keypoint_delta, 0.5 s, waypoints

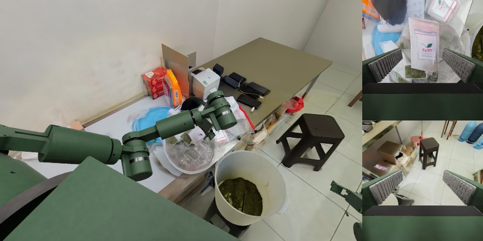R 669 747 281, 36 67 64, 87 0 -49, 85. L 65 690 554, -11 94 33, 71 31 -63, 85. Base. Head 26 48. Camera 888, -2 73 68, 100 3 0

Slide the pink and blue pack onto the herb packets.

R500500500 L490480531497499501505503497 B500500500 E500500
